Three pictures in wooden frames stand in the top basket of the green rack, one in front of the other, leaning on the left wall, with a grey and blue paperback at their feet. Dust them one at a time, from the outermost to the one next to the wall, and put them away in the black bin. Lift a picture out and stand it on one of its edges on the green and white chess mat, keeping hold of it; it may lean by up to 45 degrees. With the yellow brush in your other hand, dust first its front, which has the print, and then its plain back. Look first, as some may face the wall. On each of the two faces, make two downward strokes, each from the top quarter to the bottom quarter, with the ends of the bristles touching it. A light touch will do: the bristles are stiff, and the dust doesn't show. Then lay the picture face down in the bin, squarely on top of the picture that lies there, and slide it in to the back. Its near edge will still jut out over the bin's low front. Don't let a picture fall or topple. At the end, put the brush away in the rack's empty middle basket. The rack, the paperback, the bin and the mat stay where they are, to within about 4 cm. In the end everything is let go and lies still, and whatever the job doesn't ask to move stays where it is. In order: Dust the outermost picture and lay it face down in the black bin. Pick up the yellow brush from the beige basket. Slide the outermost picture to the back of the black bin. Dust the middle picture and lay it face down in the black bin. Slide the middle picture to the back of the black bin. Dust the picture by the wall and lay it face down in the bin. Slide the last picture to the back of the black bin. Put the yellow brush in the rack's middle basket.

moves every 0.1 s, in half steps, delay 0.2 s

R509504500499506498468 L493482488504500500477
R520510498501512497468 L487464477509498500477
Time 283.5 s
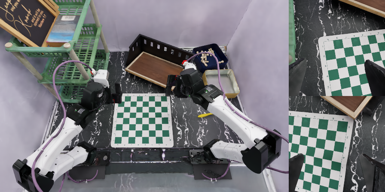C560 R535688370472566570596526513092 L458684366522545587597487482093

R533516498502522495476 L474438466512496498483
R546522497502528492500 L464418463516494496500
R546512500503530494500 L463418470516494496500
R548506501506532494500 L457416476516492496500
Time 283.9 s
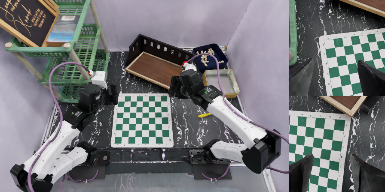C560 R538692369479568570597523507060 L455677362523540589597486481070

R551508501506534494500 L451424477512490498500
R556514499505536493500 L446420477512490498500
R563516497506540490500 L444416476514492497500
R565518498506542490500 L444416478516494496500
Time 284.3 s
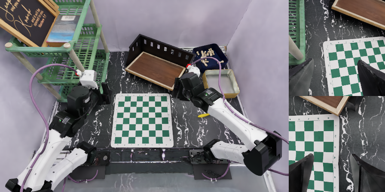C560 R543694369488568573598520497060 L449666359519533592598484486070

R570518498506544490500 L445416480515496494500
R556510499505534493500 L468438483511502496500
R558510498507534492500 L473438485511504496500
R564512499506538490500 L473434485514504497500
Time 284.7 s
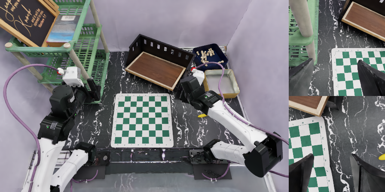C560 R550698368503568573597516481060 L438654357511526596598481493070

R574520498508542489500 L463420486518502495500
R582522496507546487500 L456408490522498495500
R583526493507548487500 L462408494522500495500
R581520494508546486500 L470416499520504496500
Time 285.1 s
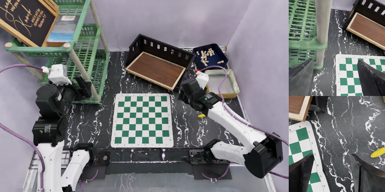C560 R558702367517567572594511467060 L428644355504517598598478500070

R583520493508546486500 L470418503519504497500
R585522492507546484500 L466416505520504496500
R585522492507546484500 L466410505522504495500
R582522491507546484500 L461408503524504494500
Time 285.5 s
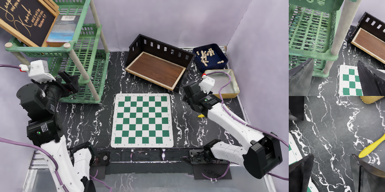C560 R567706366533565568586508450060 L419634355498511599597476505070

R582524491506546483500 L459406504526506493500
R582524491506544483500 L456406504526506493500
R562516493506534485500 L477426504520510496500
R561512494507534484500 L476428506519512497500
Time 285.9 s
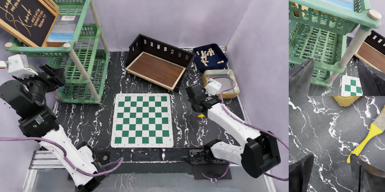C560 R577711365549563561576503435060 L408624355492503600595470509070

R560510497508536486500 L469428506519510497500
R570518494509540484500 L450418505519506497500
R561514494507534484500 L457434505515504498500
R558512493509532484500 L458438512514506497500
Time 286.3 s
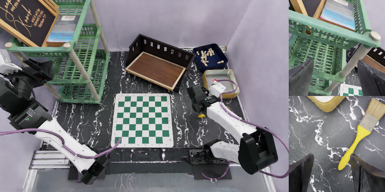C560 R584715364559561553567501425060 L400616357492496600594466506070

R559508495509534484500 L459438516514508497500
R567512493509538484500 L445428517514504497500
R555508492507532484500 L458438512513504499500
R555506492509530484500 L455448518509504495500
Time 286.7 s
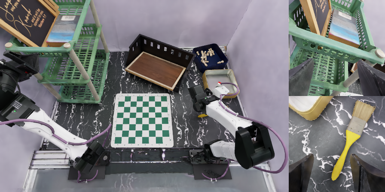C560 R591718363568558545556499417060 L392610360493492599593462503070

R555506492509532484500 L451452523505504493500
R561508491508534482500 L452440524507502496500
R560510489507534480500 L449450528506502494500
R551506490508530482500 L455468530504502491500
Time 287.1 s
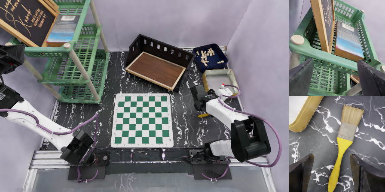C560 R597721362575556536544498410060 L382604365494491599591458501070

R545500491508526482500 L461474528502502492500
R541498491507522484500 L471474525503502494500
R533494493506518485500 L485478515
R531492494506516485500 L492484511
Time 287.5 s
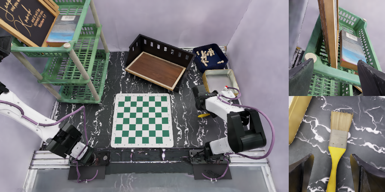C560 R601723361580553529536497407060 L375602369495491599589455501070

R529490495506514485500 L494486510503502496500
R528488496506512485500 L491486512
R528486496504512486500 L490488515502502495500
R525488495503512485500 L488490516
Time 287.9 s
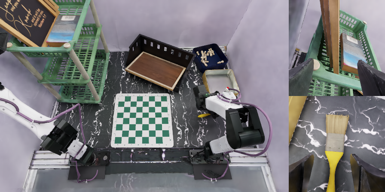C560 R603724361582552525531498405060 L372602371496490599589454499070

R525490495503512485500 L490488515
R523488496503510485500 L492488511
R521484497504508486500 L497490506
R520480498504508486500 L499490503
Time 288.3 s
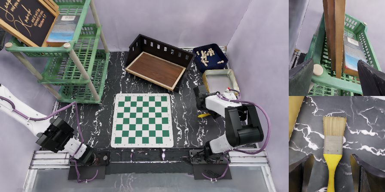C560 R604726361583551523528498404060 L371601373497490599588453498070

R518482499502506487500 L500490500
R518482499502506487500 L500490500
R518482499502506487500 L500490500
R516482500503504489500 L501490502
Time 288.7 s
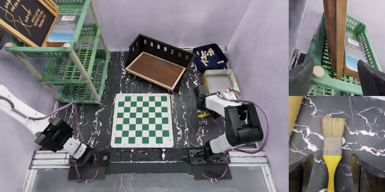C560 R604725361583550523527498404060 L370601374497490599588453498070

R510484501502502492500 L500492500
R505488502
R502492504
R499496503
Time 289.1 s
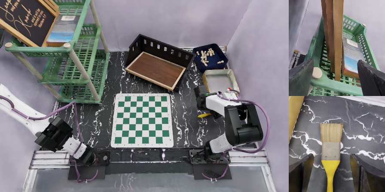C560 R606724361586546522525498403060 L371600374497490599588453498070

hold
hold
hold
hold
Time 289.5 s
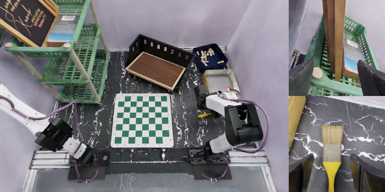C560 R606723361586545522525498403060 L370600374496490599588452499070

R508514502 L506510515500498500500
R516528507498502501500 L512520530498496501500
R516544507 L515520544
R508556502 L511516544498498501500
R501554497 L504506532
R499546494 L495504528498496505500
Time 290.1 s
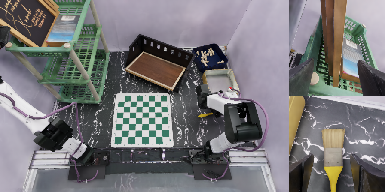C560 R609726362587545520523499403060 L373602380497491600586450498070

R498540496 L493504524498496505500
R499538494 L496502523499498507500
R500532491 L499502514499498507500
R499530489 L500500512501500506468
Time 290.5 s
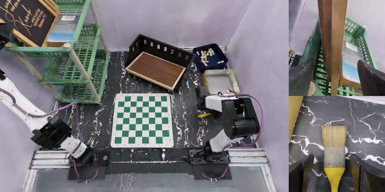C560 R609730363587545521523499403060 L373603384496492600586449499070

R500528491 L501498513502500508468
R499530489 L502498515502502508476
R499528487494498501500 L503496514502502508500
R499524487494498501500 L501494511502502508500
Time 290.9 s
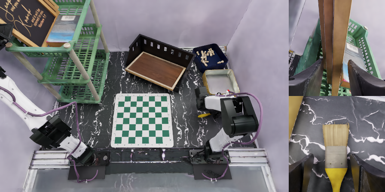C560 R609732363587545521523500403060 L374604386496492600586448499038

R499520487494498501500 L501494506502500508492
R498520485494498501500 L501492502502500508492
R500520484494498501500 L503496501502500508494
R499518487494498501500 L502496499502500508500
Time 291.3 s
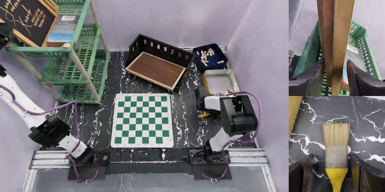C560 R609733363587545521523500403060 L374603387496492600586448499030

R499510494 L500496500500500509500
R497506499 L500498500502500508500
R498506496 L502496499501500506470
R498506496 L503498501500500504470
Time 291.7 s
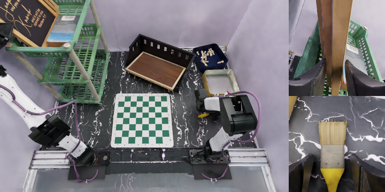C560 R609734362587545521524498403060 L373603387496491600587450499025

R498506496 L503498501501500502481
R498506496 L497500499500498500486
R498506496 L497500499500498500486
R498506496 L497500499500498500486
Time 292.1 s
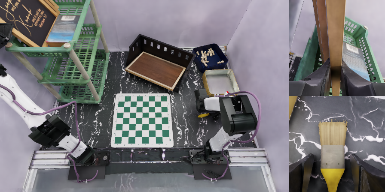C560 R609734362587544521524499403060 L374603388497491600587451498014

R498506496
R498506496
R498506496
R498506496
R498506496
R498506496
R498506496
R498506496
R498506496
R498506496
R498506496
R498506496
R498506496
R498506496497500504460 L504480498508500510490
R498506496497500504460 L509460495515502519490
R497504495496500502460 L514444492520502523490
R497504495496500502464 L518428490523502526490
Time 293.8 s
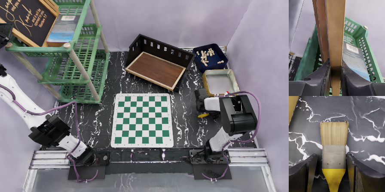C560 R609734363587545521524500403037 L374603388497491600587451498014

R497504495496500502464 L523408487528502526490
R497504495496500502464 L528388485532500526490
R497504495 L531370481537498521490
R497504495 L535360476540498514490
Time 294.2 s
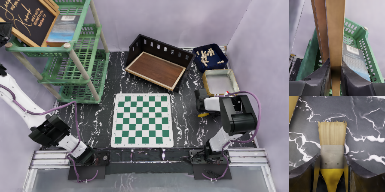C560 R609734363587545521524500403037 L374599388496488599589455498014

R497504495 L549368482539502504490
R497504495 L560382489538506495490
R497504495 L571406495532510484490
R497504495 L575424495528512480490
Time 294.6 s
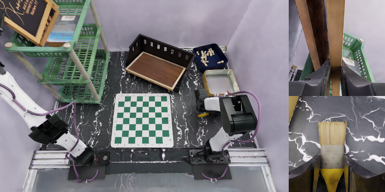C560 R609734363587545521524500403037 L376589388492479597589455497014

R497504495 L560430485526510485490
R497504495 L557438475524510489490
R499504494 L557440466523510492490
R499504494 L563436461523510496490
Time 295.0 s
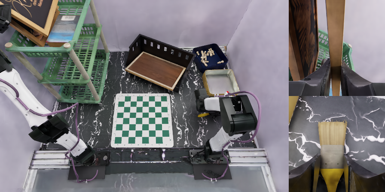C560 R609734363587545521524500403037 L381589392492479597582443494014

R500504496 L568428458525512500490
R500502496 L567422456525512504490
R500502496 L564424455525512504490
R500502496 L562430454523512505490
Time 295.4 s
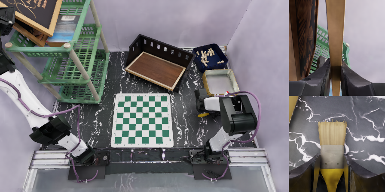C560 R609734362587545521524500403037 L384590392491480597577437494014

R500502496 L561436457523512504490
R500502496 L557436459522512506490
R500502496 L552434462523512508490
R500502496 L546432463523510508490
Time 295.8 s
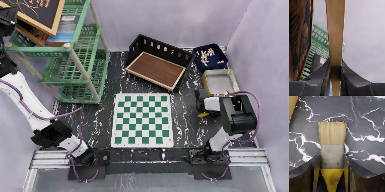C560 R609734362587545521524500403037 L386590391491480598576435494014

R500502496 L544434464523510508490
R500502496 L544434464524510510490
R500502496 L544434464522510511490
R500502496 L541436466523510512490
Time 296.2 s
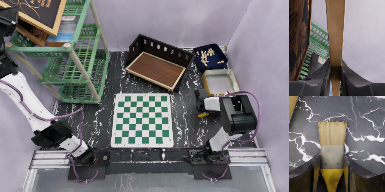C560 R609734362587545521524500403037 L387589390491480598574434493014

R500502496 L536440471521508513490
R500502496 L528450480518508513490
R500502496 L516466491513504511490
R500502496 L504480500508502510490
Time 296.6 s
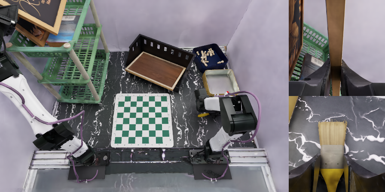C560 R609734362587545521524500403037 L391584387494474596575436487014

R500502496 L496492505
R500502496 L492500507
R500502496 L488508511
R500502496 L484514513
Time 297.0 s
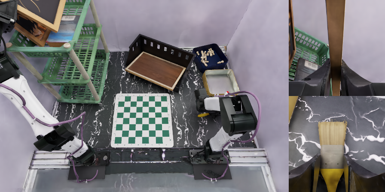C560 R609734362587545521524500403037 L394579385498468595578440482014

R500502496 L484516513495498496490
R500502496 L488514511496498497490
R500502496 L493508504
R500502496 L496506500
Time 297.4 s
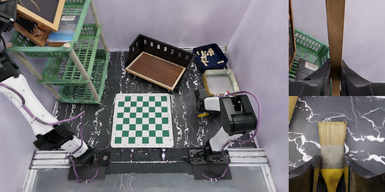C560 R609734362587545521524500403037 L392581386498469595578439482014

R500502496 L497504499
R500502496 L497504499
R500502496 L498504501
R500502496 L497504499
R500502496
R500502496 L497504499
R500502496
R500502496
R500502496 L503498496
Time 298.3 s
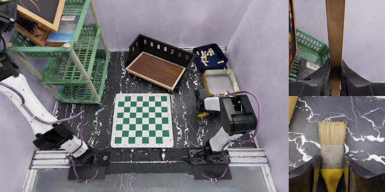C560 R609734362587545521524500403037 L392582387497470595577439483014

R500502496 L503496496
R500502496 L503496496
R500490496 L517490493498502492490
R500478496 L531482490496506484490
R500452496 L556480481490512478490
R500424500 L575478474488518475490
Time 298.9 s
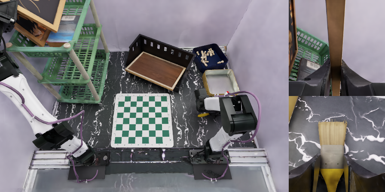C560 R609734361587546520524497403037 L393581386497472596576437484014

R495408507504494495490 L587494475481524474490
R495392523513488486490 L585520480474526473490
R497400531518488483490 L562534493472522474490
R492406534517482477490 L560550497468522479490
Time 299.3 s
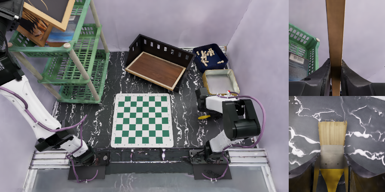C560 R607728357584551517526489404037 L407576380504475597570432479014

R487406539519478471490 L567556493467524482490
R487404542520478471490 L573552487470526487490
R487400539523476467490 L581552481471528493490
R490400535524476464490 L584552470472528499490
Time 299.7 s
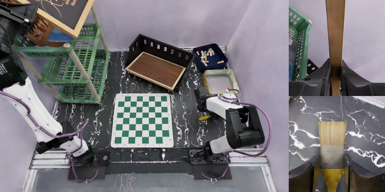C560 R603723356583550525537484408037 L417583380512488599562423484014

R486402533523474462490 L592548460475530505490
R496416530525482466490 L570530466484524504490
R495422523522484465490 L569532464483524507490
R494422522522482465490 L567536465484524509490
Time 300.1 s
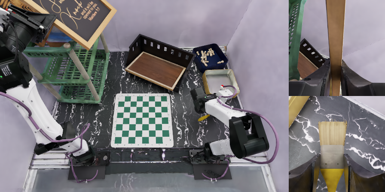C560 R600718358582545536548481414037 L427590377523500597560421486014

R485418522524478464490 L576546465481526511490
R489420522526484469490 L563542474482524510490
R488420523529484470490 L562550472481524511490
R483422523529482470490 L561554473481522511490
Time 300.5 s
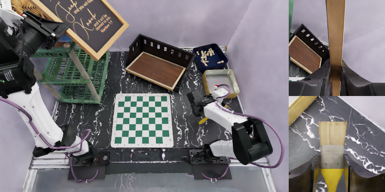C560 R597715357580540544556473422037 L437595372532509594562423486014

R476420522528478468490 L569560471480524513490
R481422524531484474490 L559548474483522511490
R480422525532486475490 L556548473483522511490
R478424522531484474490 L554552477484522513490
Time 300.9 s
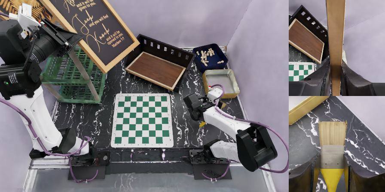C560 R593712356577534554564466431037 L447603367540520589566426488014

R471422518529480475490 L562562475481524515490
R478426519532486480490 L554552477483522511490
R476424518533488482490 L553552475484522513490
R475426516532486480490 L549554477485520515490
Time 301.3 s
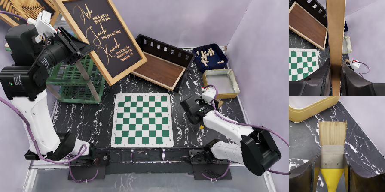C560 R589709356571529565570458442037 L456612362547532582570430487014

R466426512531482478490 L556564473485522518490
R475428514532488484490 L549550477486520512490
R473426513533490486490 L545554478486520512490
R471428509532490484490 L543556479484518513490
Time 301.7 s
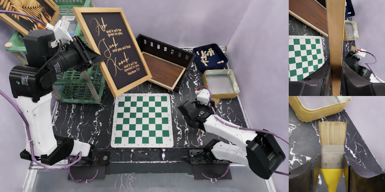C560 R584707356563525573573451453037 L463621358551543575575435486014

R463428507530484484490 L548568476484522516490
R473432506533490489490 L541548479487520509490
R473430506532492492490 L538556477484518509490
R470428503532490492490 L533560477482516510490
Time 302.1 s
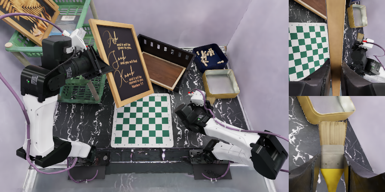C560 R579705356555521581574443465037 L468631354552554567580441486014

R460428502528486489490 L537572472479520512490
R456428499528484489490 L536578471478522510490
R459428495529484491490 L528584473475518509490
R459432493527484492490 L521588472474516507490
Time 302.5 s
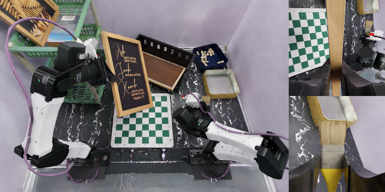C560 R573702355545518587573436475037 L471641351551563559583446487014

R458432491526484493490 L516582475476512502490
R457430492524486494490 L514578476477512499490
R458432491525488495490 L512574477476510497490
R457434487523486496490 L511574478474510494490
